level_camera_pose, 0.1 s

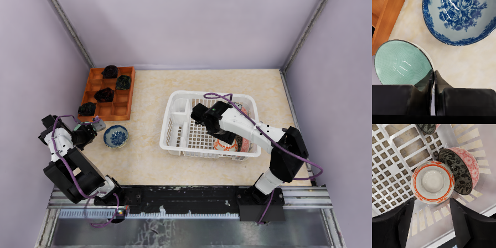R 146 802 384, 43 83 37, 81 -16 -57, 62. L -461 844 391, 23 84 49, 61 27 -74, 3. Camera 947, -2 87 48, 100 3 0
R536701346543583537581484443062 L385711348523584549561527426003

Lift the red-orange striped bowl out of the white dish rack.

R536700346542583537581485443063 L386711347524584549562526426000
